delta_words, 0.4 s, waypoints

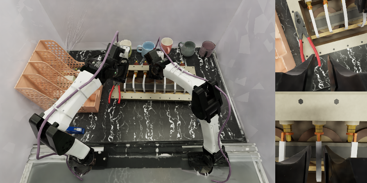R 87 752 547, 2 81 58, 100 2 -5, 24. L -91 598 437, 19 76 62, 95 0 -30, 22. Camera 847, -2 86 51, 100 2 0

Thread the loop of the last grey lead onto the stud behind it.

R down 3 near 10 tipnear 3 ccw 1 tipright 1 close 1 L right 0 tipaway 0 open 1
